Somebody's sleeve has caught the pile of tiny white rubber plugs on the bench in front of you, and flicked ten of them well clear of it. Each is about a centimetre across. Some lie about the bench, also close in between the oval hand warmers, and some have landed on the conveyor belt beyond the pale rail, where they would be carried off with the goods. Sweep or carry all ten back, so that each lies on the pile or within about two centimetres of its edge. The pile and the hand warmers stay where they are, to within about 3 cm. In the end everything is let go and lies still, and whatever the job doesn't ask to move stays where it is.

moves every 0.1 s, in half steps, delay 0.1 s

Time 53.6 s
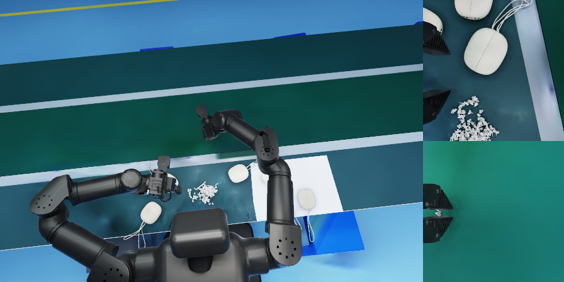C568 R495808379492598518592500539010e550711317 L450789304500600500600500490053e371700271

R496498500 L484496499
L486498501
L486498501
L486498501
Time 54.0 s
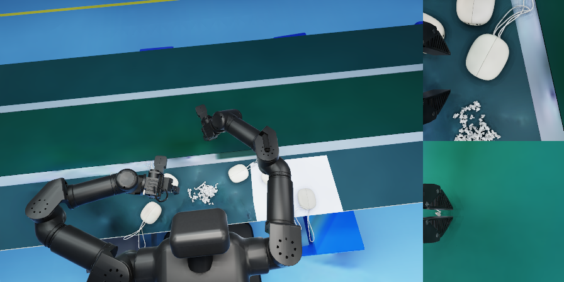C568 R494808379492598518592500539010e550711317 L447788303500600500600500490053e369699268

L488498501
L488500501
L486500501
L490500501
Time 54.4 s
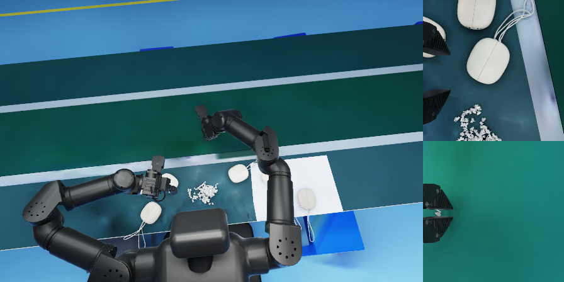C568 R494808379492598518592500539010e550711317 L445788303500600500600500490053e368699267

L496500502e502490502
Le504490504
hold
hold
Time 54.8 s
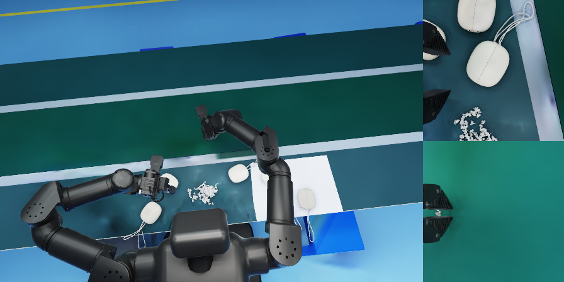C568 R494808379492598518592500539010e551711317 L444787303500600500600500490053e368698266

hold
R499494480
R499488460498500498492
R496490442
R495492435496500500492
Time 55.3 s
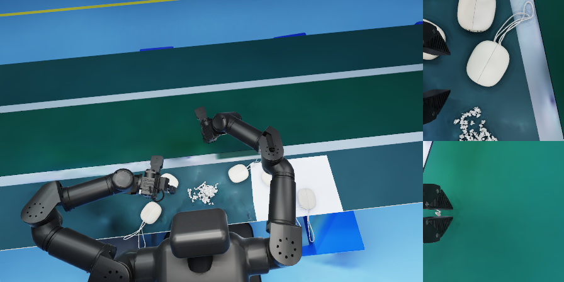C568 R494806373493598518592499539010e556712317 L444788303500600500600500490053e368698266

R497496430492500499492
R497498432492500497492
R497500432494498498492e529524490
R497502430492498497492e527526490
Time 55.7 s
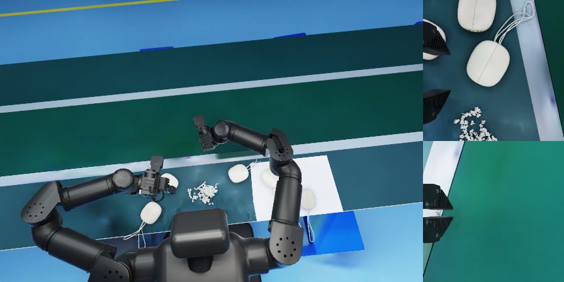C568 R493805361495599514592499539010e562713316 L444788303500600500600500490053e368698266

R495504427490500499492
R495502431492500499492
R497504432492500497492
R497506432492498497492
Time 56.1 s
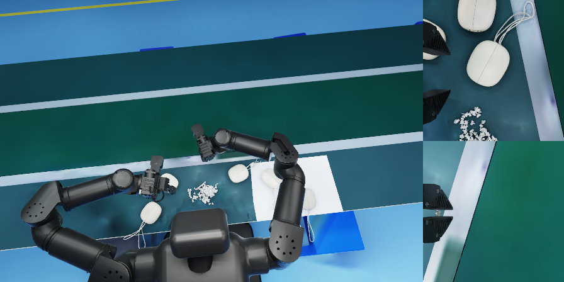C568 R493805347497600508592500538010e567717314 L444788303500600500600500490053e368698266

R497508432492498497492
R499508430492500497492
R499510428494500498492
R501512430494498498492
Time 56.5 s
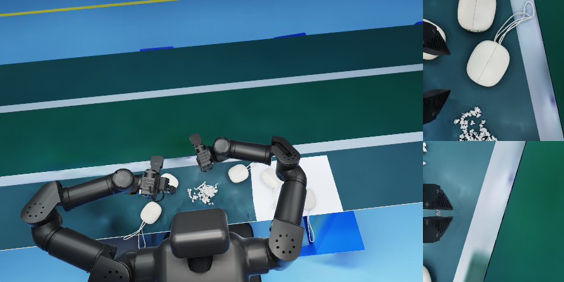C568 R492805332499600503592500538010e569720313 L444788303500600500600500490053e368698266

R501514432494498498492
R501514438
R500514446496500500492
R501516454e502494502
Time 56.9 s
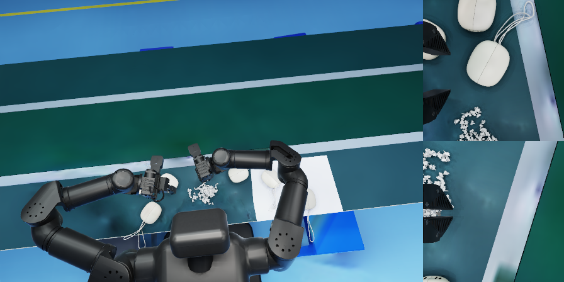C568 R491807319499600500592500539010e571722311 L444788303500600500600500490053e368698266

R502518468e498488504
R504518476
R501514488500498498520
R501508492500498500520
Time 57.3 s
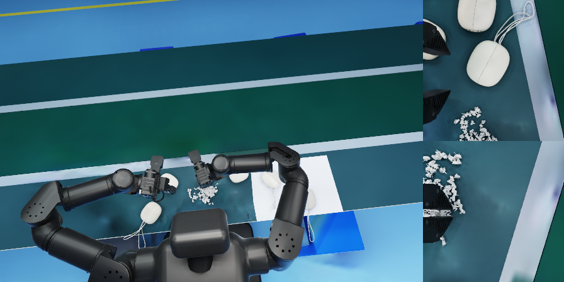C568 R491810315500600500592500539011e571722312 L444788303500600500600500490053e368698266

R500498498500500500516
R502492498500500500507e497476508
R500470500e499464512
R502452504
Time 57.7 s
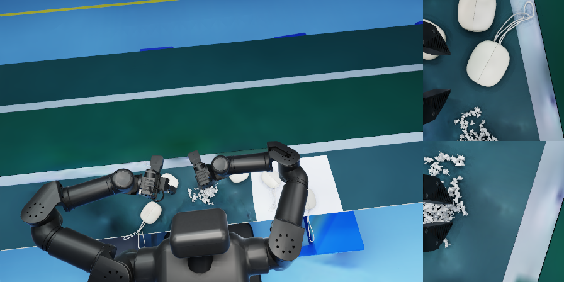C568 R491809314500600500592500539028e571720312 L444788303500600500600500491053e368698266

R502468504
R500490504
hold
hold
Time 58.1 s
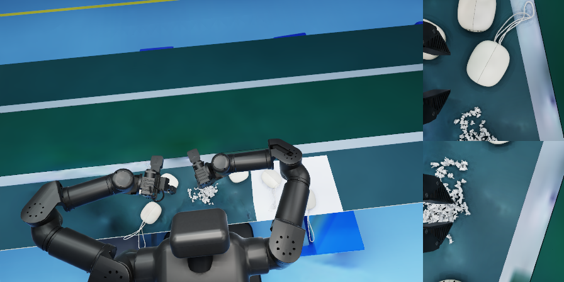C568 R491804314500600500592500540028e571716313 L444788303500600500600500491053e368698266

R504498478500498500500
R507494458500496500500
R510498441498488500500
R513502433498484500500e504492500
R513506431500482500500e500490502
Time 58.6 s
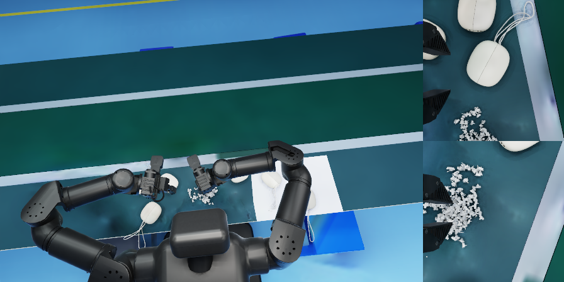C568 R493803304500600499589501545028e573717313 L444788303500600500600500491053e368698266

R513508435500480500500
R511510433500480500500
R509512430500480500500
R511514431498482498500e484502505
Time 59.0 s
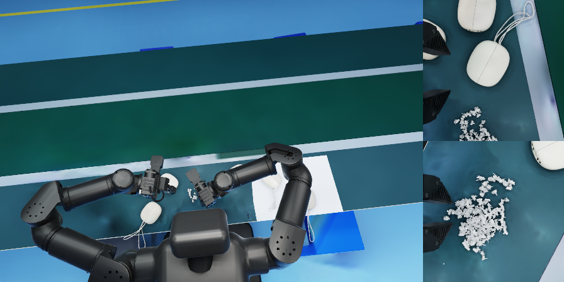C568 R494804293500600501583500556028e573717313 L444788303500600500600500491053e368698266

R511516437498484498500e481498507
R508514450500486500500
R507514456500488500500
R507512462498492500500
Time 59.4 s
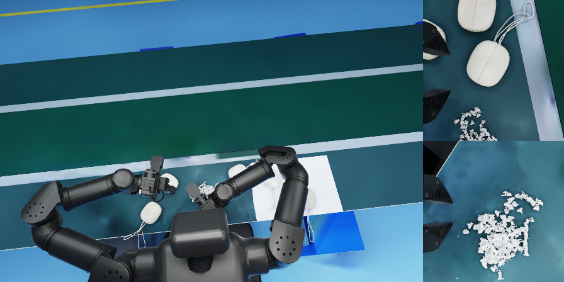C568 R496807280500600500576500565028e569717313 L444788303500600500600500491053e368698266

R506510466498494500500e486494505
R504510474e483486509
R505508480502494500500
R505508484
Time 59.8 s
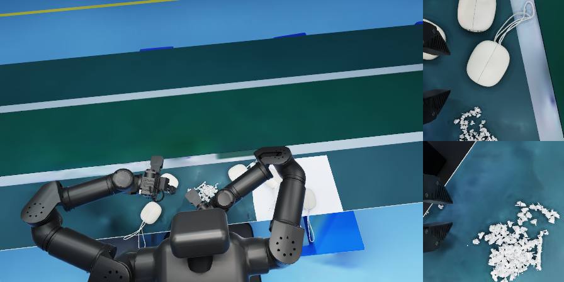C568 R497809275500600500574500567028e567718314 L444788303500600500600500491053e368698266

R503506484
R503506484e488492505
R503506486e483486507
R503506490
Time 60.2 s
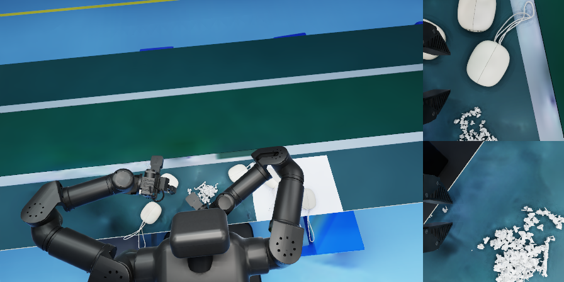C568 R498810273500600500574500568028e565718314 L444788303500600500600500491053e368698266

R503508490
R501508488
R503508486
R503504490e490490505
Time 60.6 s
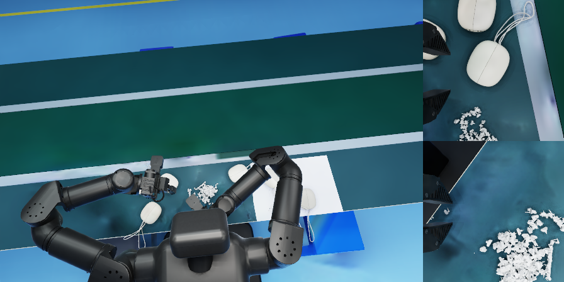C568 R498811271500600500574500568028e564717315 L444788303500600500600500491053e368698266

R502502496e490486505
hold
hold
hold
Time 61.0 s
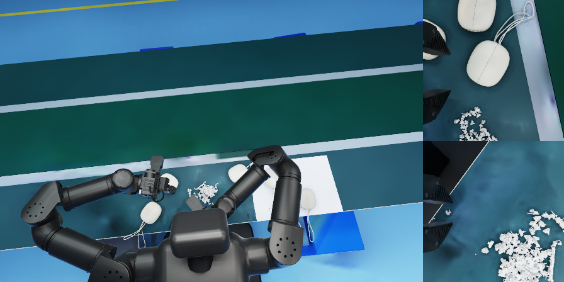C568 R498811270500600500573500568028e562716315 L444788303500600500600500491053e368698266

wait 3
R500514498
R500526498
R500526498
R500520500
R500512500498500500472
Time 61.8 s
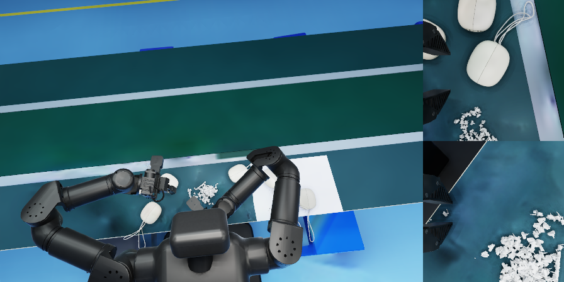C568 R498815270500600500573500568028e562718315 L444788303500600500600500491053e368698266

R500508502498500500472
R500504502500500500481
R500504500500500500491e494494502
R500504500500500500491e494494502
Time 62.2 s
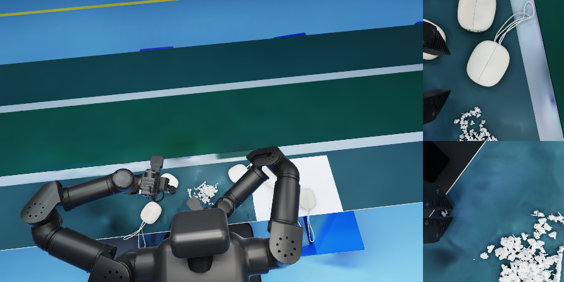C568 R498816270500600500573500568010e562718315 L444788303500600500600500491053e368698266

R500504500500500500491
R500492500
R500482500
R498466502
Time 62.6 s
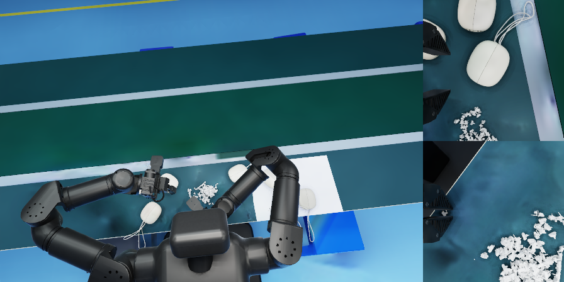C568 R498815270500600499573500569009e561717315 L444788303500600500600500491053e368698266

R498456504502502502493
R498470504502500502493
R498490502500500500493
hold
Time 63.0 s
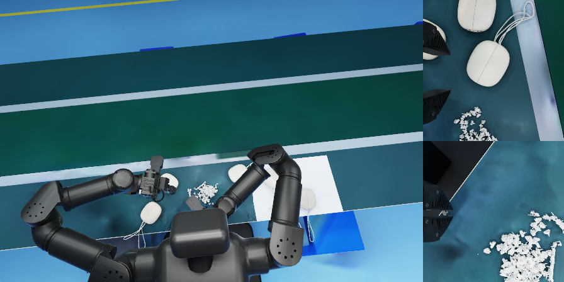C568 R498809269500600499573500568008e562714316 L444788303500600500600500491053e368698266

R498498504
hold
hold
hold
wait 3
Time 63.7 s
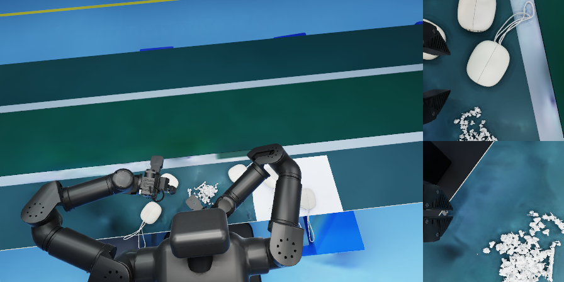C568 R498809270500600499573500568008e562713316 L444788303500600500600500491053e368698266

R498492522500502500493
R495486542500504500493
R489486563502510502493
R489488569502512502493
R491494574502514500493
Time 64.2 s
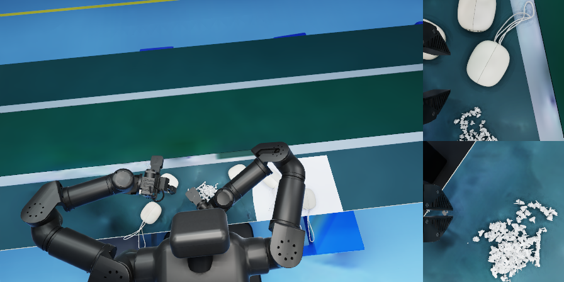C568 R497807278500600499576500565008e565709316 L444788303500600500600500491053e368698266

R488498575502514500493
R491504572500514500493
R491506568500512500493
R492510556502508500493
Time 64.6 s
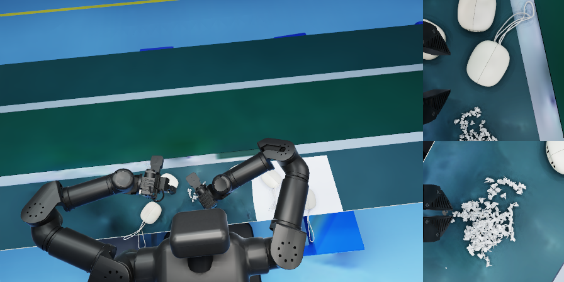C568 R495807292501600499581500558008e567706316 L444788303500600500600500491053e368698266

R492510548502506502493e506510498
R496516532e504516496
R496522522
R497514508498500500521
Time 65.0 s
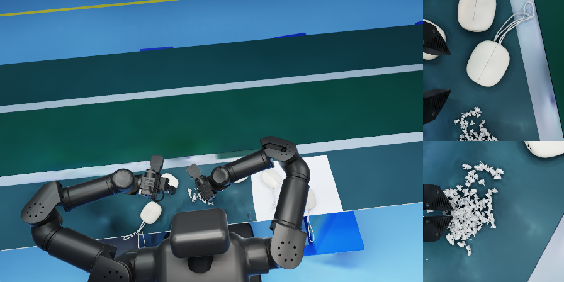C568 R494810302500600500584500555008e568706316 L444788303500600500600500491053e368698266

R500508500500500500521
R500498496500500500517
R500492496498500500507
R500470498
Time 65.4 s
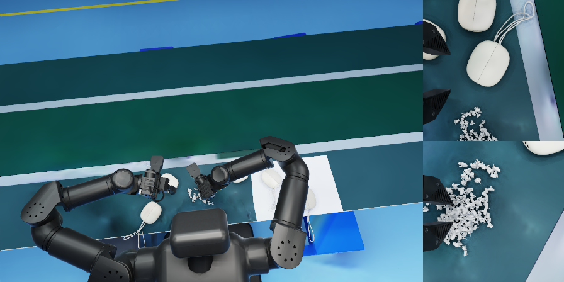C568 R494810302500600500584500555027e568707316 L444788303500600500600500491053e368698266

R500452500
R498466500
R498490500
hold
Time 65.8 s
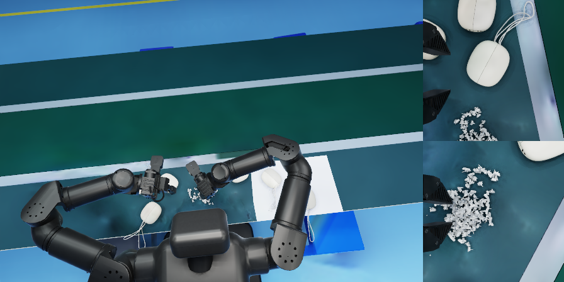C568 R494804302500600500584500555027e569703316 L444788303500600500600500491053e368698266

hold
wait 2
R518488501500504500527
R538474507500506500527
R551466516502514500520
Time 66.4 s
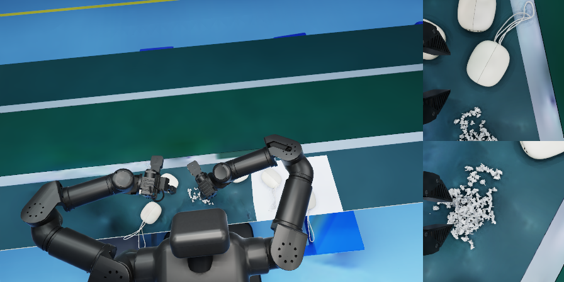C568 R496802302500600499584500554041e572703315 L444788303500600500600500491053e368698266

R557464520502518500507
R557466518500520500500
R555468518500520500500
R547472515502516500500e558498468
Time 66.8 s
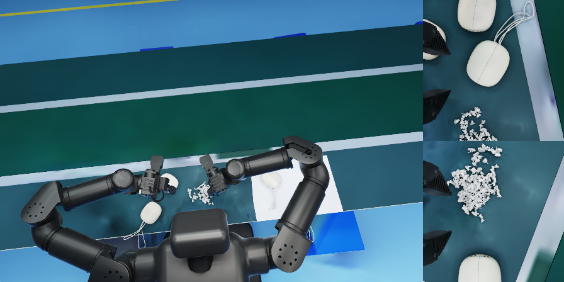C568 R509795306500600500591500541054e586699309 L444788303500600500600500491053e368698266

R541476513502514500500e550500470
R531482508500512502500
R529484508500510500500
R525486508500506500500
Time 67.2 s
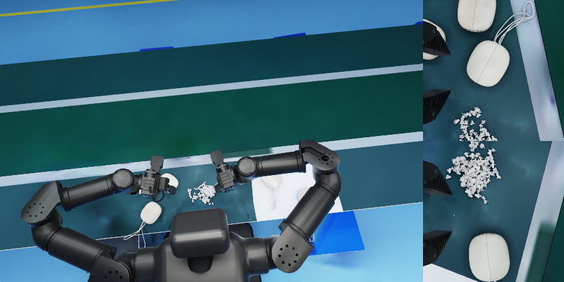C568 R516791308500600500594500534054e594698304 L444788303500600500600500491053e368698266

R520488507
R516490507500504500500
R514492505
R512494505
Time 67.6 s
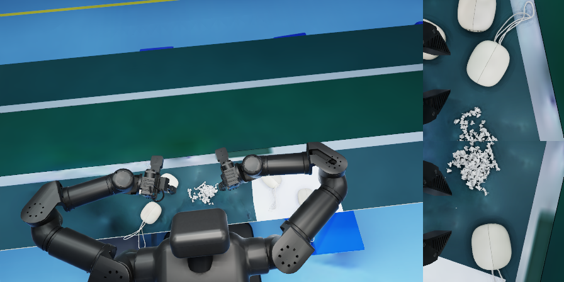C568 R520789309500600500595500531054e598697301 L444788303500600500600500491053e368698266

R512494503
R512496503
R512496503
R512496503
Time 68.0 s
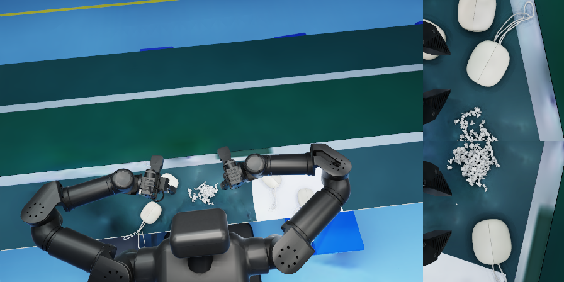C568 R522788310500600500595500531054e600696300 L444788303500600500600500491053e368698266

R512496505
R506498502
hold
hold
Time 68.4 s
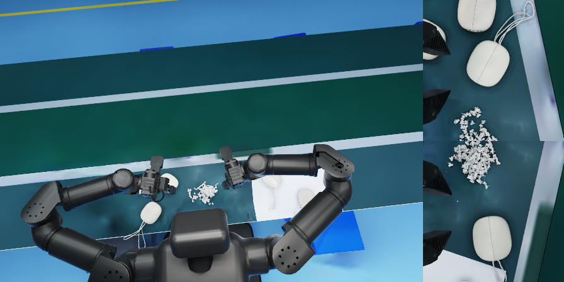C568 R524788310500600500595500531054e601696299 L444788303500600500600500491053e368698266

hold
hold
hold
hold
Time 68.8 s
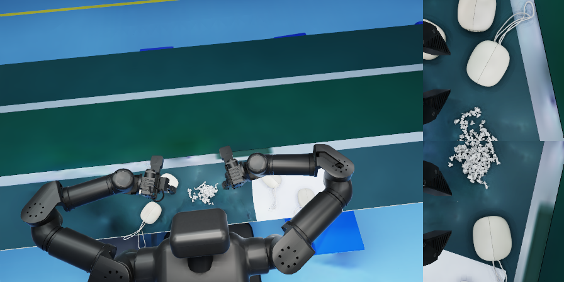C568 R524788310500600500595500531054e601696299 L444788303500600500600500491053e368698266

hold
hold
hold
hold
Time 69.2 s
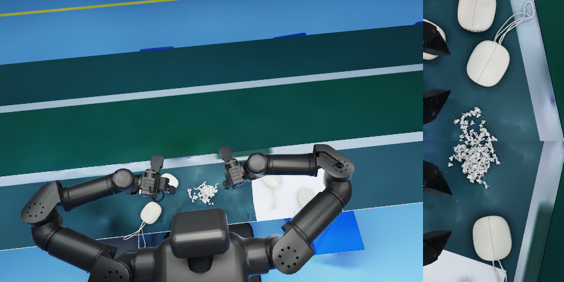C568 R524788310500600500595500531054e601696299 L444788303500600500600500491053e368698266

hold
hold
hold
hold
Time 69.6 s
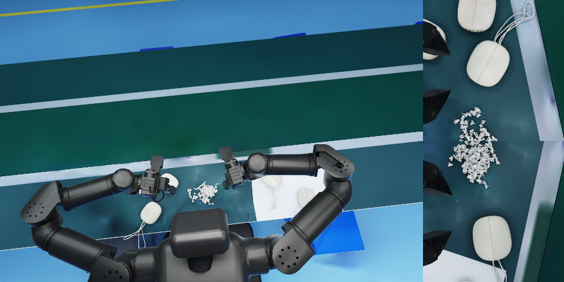C568 R524788310500600500595500531054e601696299 L444788303500600500600500491053e368698266

done
